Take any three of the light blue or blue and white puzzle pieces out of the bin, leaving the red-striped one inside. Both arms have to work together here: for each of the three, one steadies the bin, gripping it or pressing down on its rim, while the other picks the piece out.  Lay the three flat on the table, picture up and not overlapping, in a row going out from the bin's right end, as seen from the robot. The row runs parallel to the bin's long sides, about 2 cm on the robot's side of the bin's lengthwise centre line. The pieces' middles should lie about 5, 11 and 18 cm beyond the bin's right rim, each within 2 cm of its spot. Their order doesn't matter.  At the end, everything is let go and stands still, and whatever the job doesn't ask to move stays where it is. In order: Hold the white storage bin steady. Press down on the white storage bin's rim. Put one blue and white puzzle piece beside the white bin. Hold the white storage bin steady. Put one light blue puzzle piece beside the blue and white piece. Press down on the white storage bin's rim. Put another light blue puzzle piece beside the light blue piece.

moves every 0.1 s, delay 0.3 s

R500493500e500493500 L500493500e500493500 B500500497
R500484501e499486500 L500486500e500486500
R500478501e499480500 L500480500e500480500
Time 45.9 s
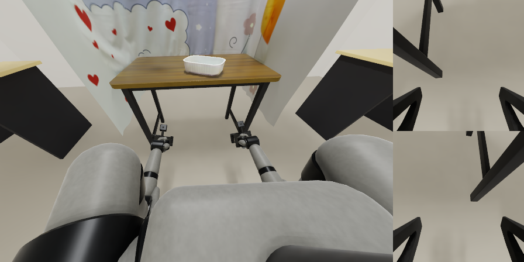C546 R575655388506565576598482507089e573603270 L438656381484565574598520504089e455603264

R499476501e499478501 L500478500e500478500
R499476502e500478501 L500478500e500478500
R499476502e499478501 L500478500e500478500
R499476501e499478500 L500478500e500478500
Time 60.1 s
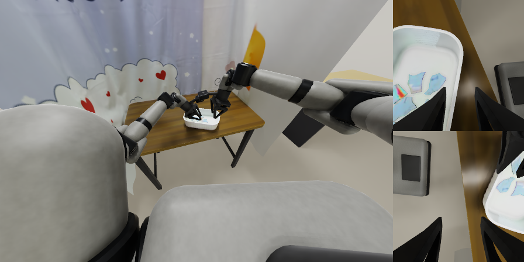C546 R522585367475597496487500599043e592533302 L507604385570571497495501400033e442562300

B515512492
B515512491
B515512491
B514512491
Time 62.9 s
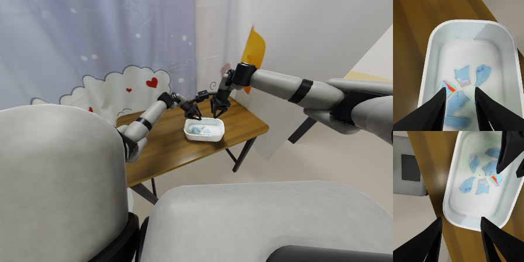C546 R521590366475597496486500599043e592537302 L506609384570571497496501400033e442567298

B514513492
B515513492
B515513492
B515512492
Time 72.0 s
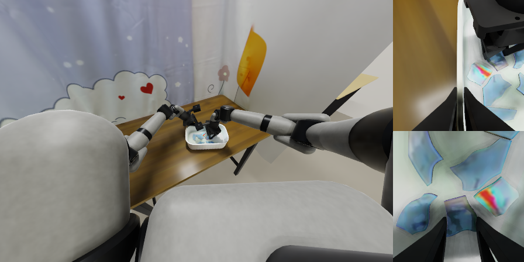C546 R519637367484599496476500597033e582560303 L502624381570571503504500400008e441574293

R499463499
R500453500 L498499501
R501455502 L498499501
R502462500 L498499501
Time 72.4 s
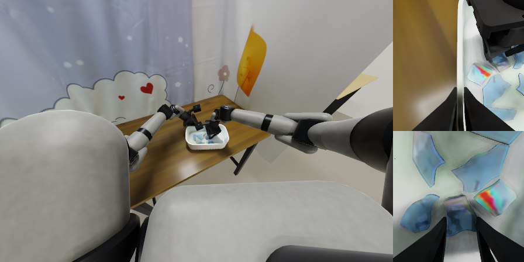C546 R518635366484599496476500597033e582559303 L502624381570571503504500400008e441574293

R502479498
R501491497
R500498497
R500498497
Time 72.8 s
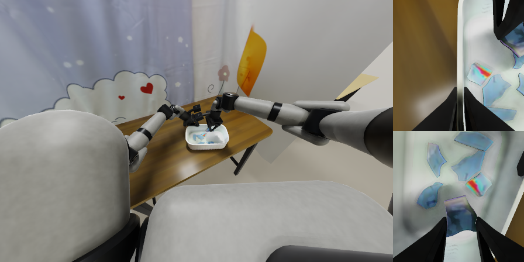C546 R518618367484599497476499597033e585551303 L502624381570571503504500400008e441574293

R499498496
R499498496
R500498498
R500498499
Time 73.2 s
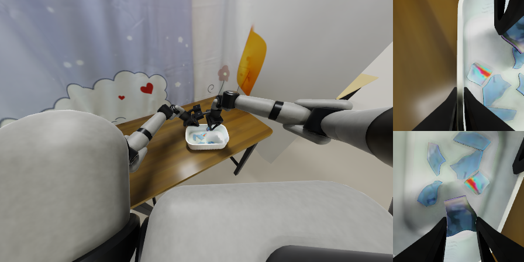C546 R519618367484599497476499597033e585550303 L502624381570571503504500400008e441574293

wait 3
R515499497500502500500
R530499494500504500500
R531500498501505500500
R532501499501505500500
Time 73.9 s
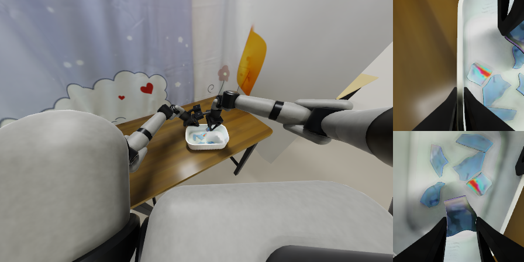C546 R519617366483599496476500597033e586550303 L502624381570571503504500400008e441574293

R531500497501505500500
R535499496502505500500
R539500497502506500500
R538500496501506500500
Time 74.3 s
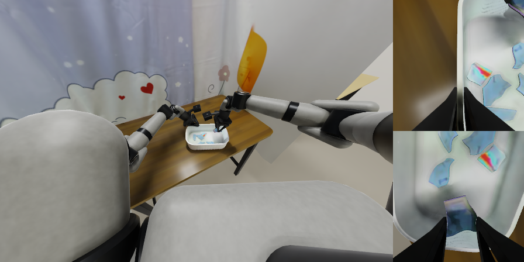C546 R529617364483599495481501598033e593548299 L502624381570571503504500400008e441574293

R536500496501505500500
R535504496502505500500
R536509496502505500500
R530510496501504500500
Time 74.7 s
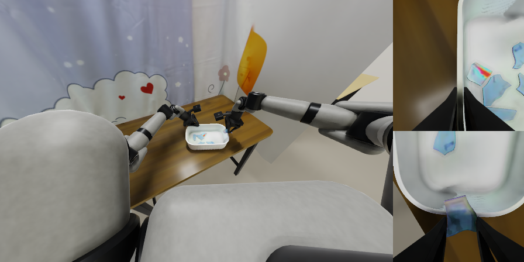C546 R544617362483599497489501599033e601545292 L502624381570571503504500400008e441574293

R516520499
R504526502
R500526502
R499522502
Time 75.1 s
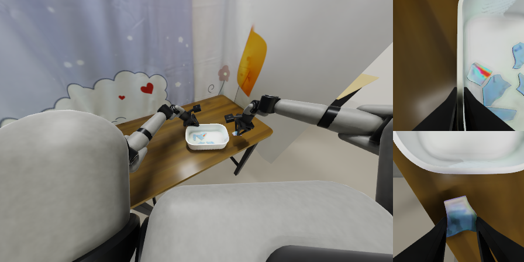C546 R558621360483599498496501600033e607544286 L502624381570571503504500400008e441574293

R499518504
R499515505
R499513504
R499511504
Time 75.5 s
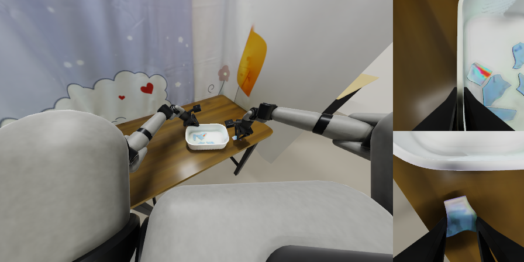C546 R559630359483598498497502600033e607548286 L502624381570571503504500400008e441574293

R499507504
R499506504
R500506505
R499506504
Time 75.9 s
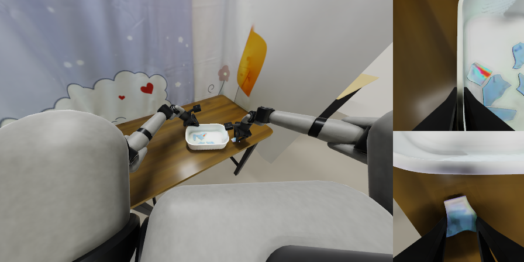C546 R559634359483598498497502600033e606551286 L502624381570571503504500400008e441574293

R499506504
R500505504
R500504504
R500503504
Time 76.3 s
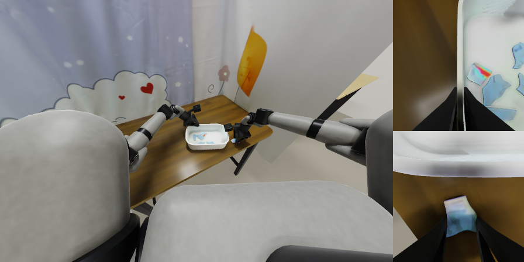C546 R559636359483598498497502600033e606552286 L502624381570571503504500400008e441574293

R499502505
R499501505502500500514
R500501505502500500514
R500501504502500500510
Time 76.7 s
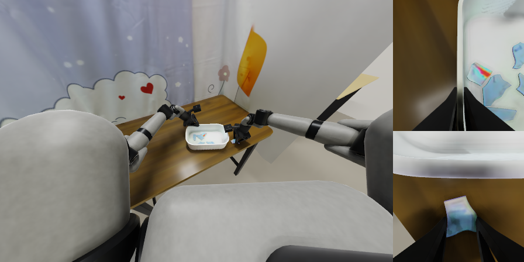C546 R559638359483598498497502600033e605553286 L502624381570571503504500400008e441574293

R500501504
R500501503
hold
hold
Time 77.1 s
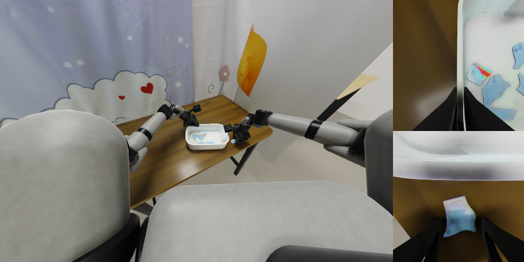C546 R559638360482598498497501600045e605553287 L502624381570571503504500400008e441574293

hold
hold
hold
R501482500
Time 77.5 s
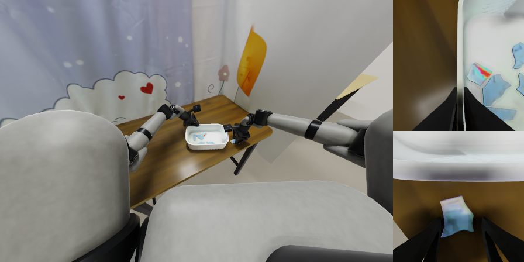C546 R559638360482598499497500600045e605553287 L502624381570571503504500400008e441574293

R501463500
R496444499500499499500
R495435501
R481457497499501497500
R470480493499501496500
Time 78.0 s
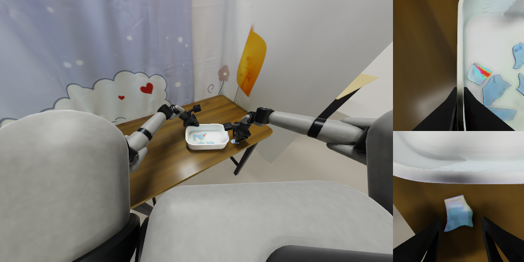C546 R558634360482598500496500600046e606551286 L502624381570571503504500400008e441574293

R459495489498500496500
R468495492
R471491497499499498495
R470492496500500496495
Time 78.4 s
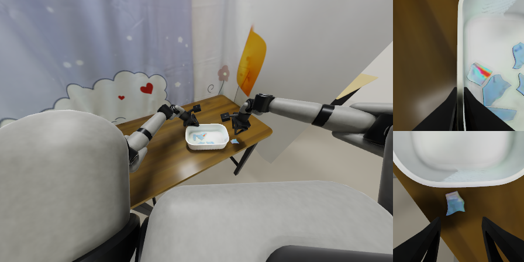C546 R551619360488599501499499600046e605543289 L502624381570571503504500400008e441574293

R459495492499500496500
R470495494
R473495496499500497500
R472497496499502495500
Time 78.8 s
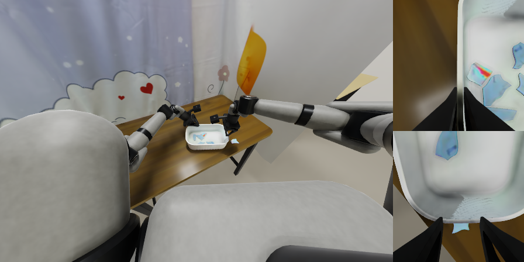C546 R539618358492600501499499600041e598546294 L502624381571571503504500400008e441574293

R460498492498500496500
R469495494
R485505498499500499500
R495517499
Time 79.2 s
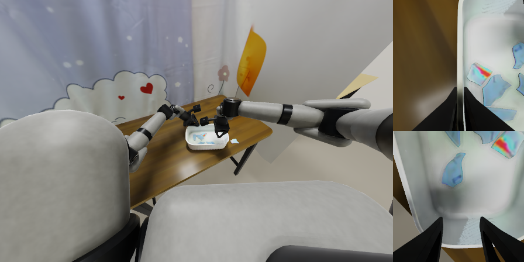C546 R527619356498600501500499600041e590547300 L502624381571571503504500400008e441574293

R495522496499501498500
R493515494
R497509498
R501508501
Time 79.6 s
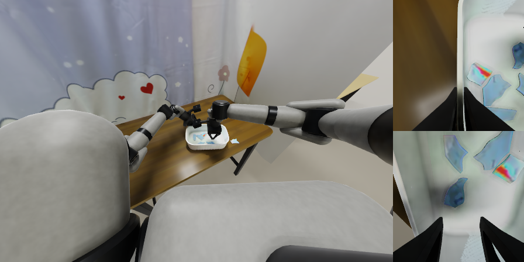C546 R521623355499600501500499600041e583550304 L502624381571571503504500400008e441574293

R501508501
R500507499
R499505499
R499505499
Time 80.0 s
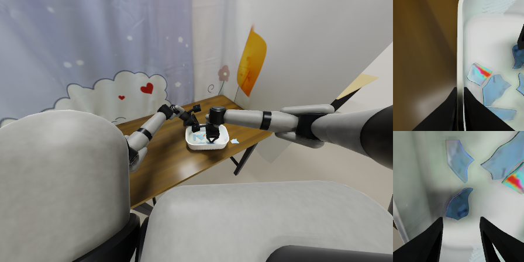C546 R520629354500600501500499600041e581554304 L502624381571571503504500400008e441574293

R500505500
R500505500
hold
hold
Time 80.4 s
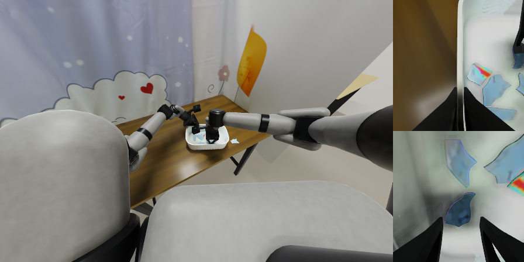C546 R520632354500600501501499600041e581556303 L502624381571571503504500400008e441574293

R499497500
R500497500
R500497500
R500498499
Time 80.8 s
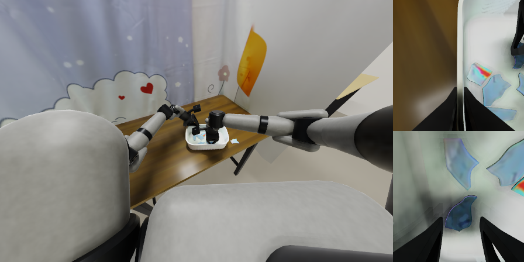C546 R520634354500600500501500600041e580557303 L502624381571571503504500400008e441574293

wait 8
R500502499
R500504498
R500506498
R500508499
R501508500
R501507501
R501505502
R500505502
R500504502
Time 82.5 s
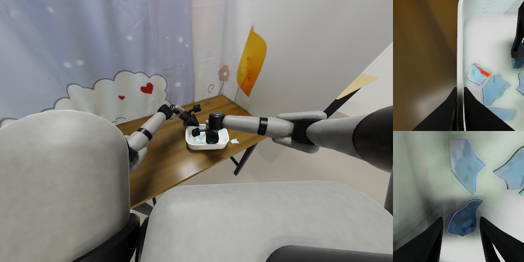C546 R520636353500600500500500600041e580558303 L502624381571571503504500400008e441574293

R500503502
R500502502500500499495
R501502502500500499495
R500502500500499500490
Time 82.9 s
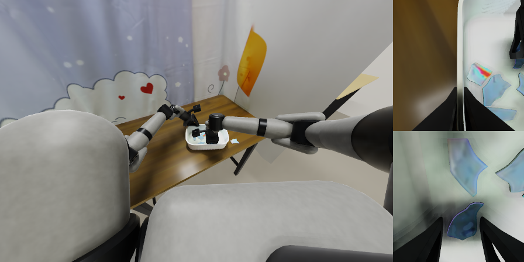C546 R520637353500600500500500600041e580559303 L502624381571571503504500400008e441574293

R501502500500499500490
R501502500500500500490
R501501500500500500490
R501501500500500500495
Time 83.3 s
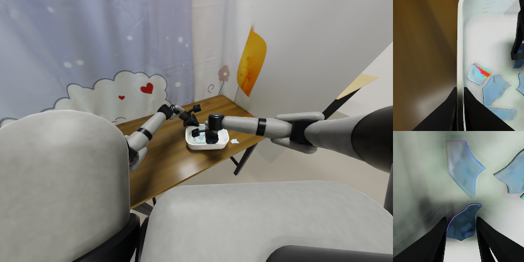C546 R519637354500600500500500600032e580559303 L502624381571571503504500400008e441574293

R501502500500500500495
R501490500500500500495
R501478500500500500505
R501463500
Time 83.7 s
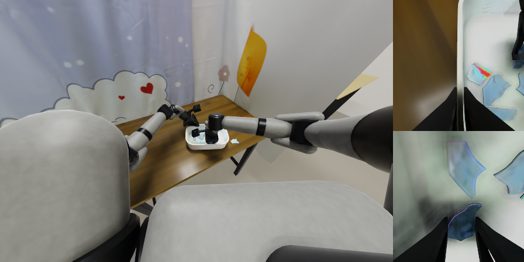C546 R519637354500600500500500600030e580559303 L502624381571571503504500400008e441574293

R501453501
R502457501
R502463500
R502479499
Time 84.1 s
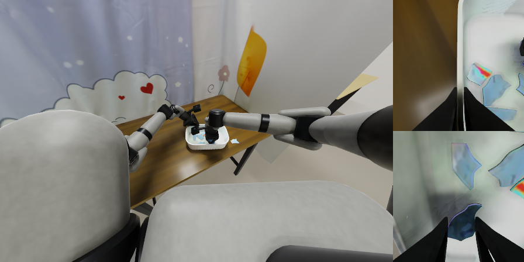C546 R519629354500600501498499600030e581554304 L502624381571571503504500400008e441574293

R502491498
R502497498
R501498497
R501497497
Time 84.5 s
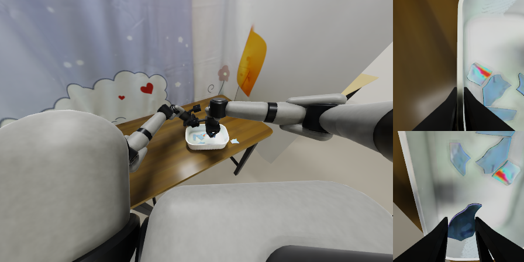C546 R519618355500600502498498600030e582547304 L502624381571571503504500400008e441574293

R501497497
R500498498
R500498500
R500498500
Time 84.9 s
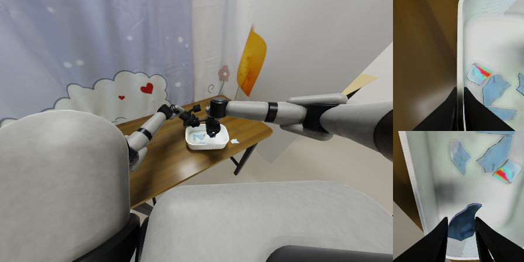C546 R519618354500600501498499600030e582546304 L502624381571571503504500400008e441574293

R500498500
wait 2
R515499501
R530499503
R531500504
R531500503
R530501502
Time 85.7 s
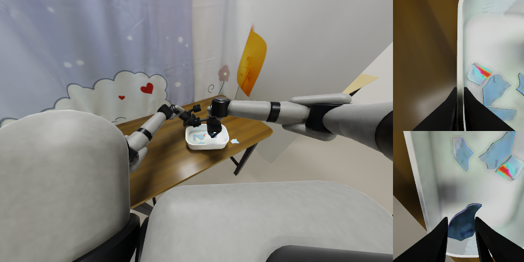C546 R522617354500600500499500600030e585546303 L502624381571571503504500400008e441574293

R536500504
R540501505
R538501504
R536501504
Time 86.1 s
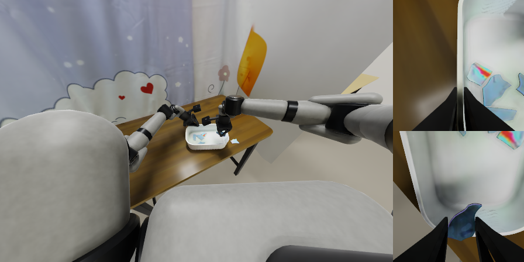C546 R535617355500600499499501600030e593543298 L502624381571571503504500400008e441574293

R537501504
R537501504
R537501505
R537506505
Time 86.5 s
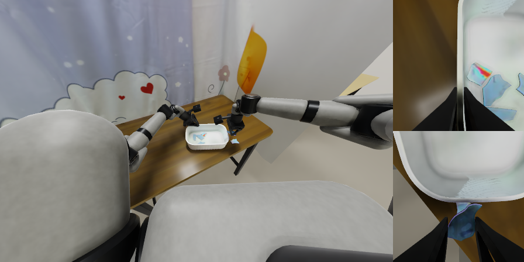C546 R550617357500600499500501600030e601540292 L502624381571571503504500400008e441574293

R538512505
R533513503
R522522501
R513527502
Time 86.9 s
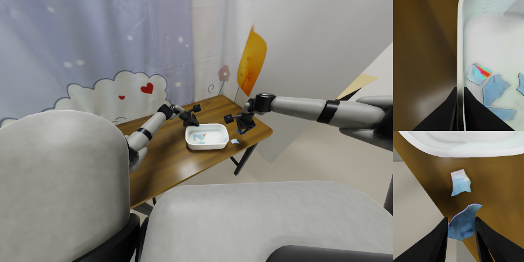C546 R563618359500600500499500600030e606538287 L502624381571571503504500400008e441574293

R508527501
R503523502
R499518504
R498514505
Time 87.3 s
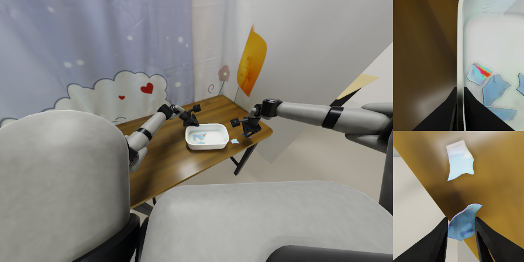C546 R572626359500600498501502600030e607541285 L502624381571571503504500400007e441574293

R499513504
R499511504
R500506504
R500505505
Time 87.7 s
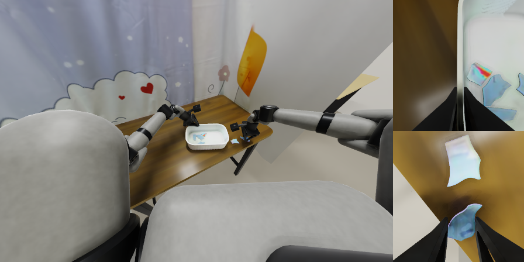C546 R572633358500600498501502600030e607545286 L502624381571571503504500400007e441574293

R500506505
R500507504
R499506503
R500505504
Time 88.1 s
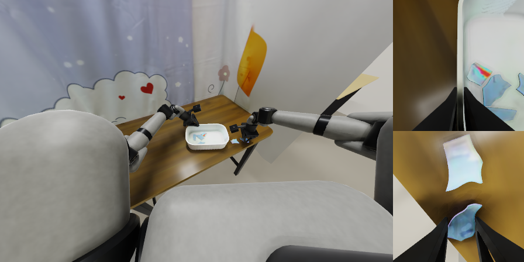C546 R572635359500600498501502600030e606546286 L502624381571571503504500400007e441574293

R500504504
R500503504
R500502504
R500501505502499499514
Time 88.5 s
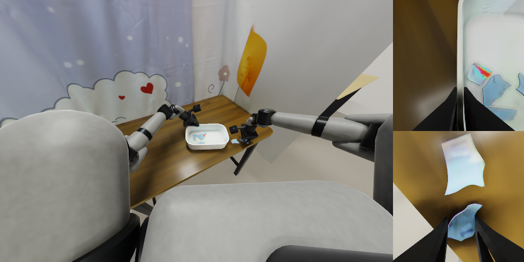C546 R572637358500600498501502600030e606547286 L502624381571571503504500400007e441574293

R500501505502499499514
R500501504502499499510
R500501503
R500501502
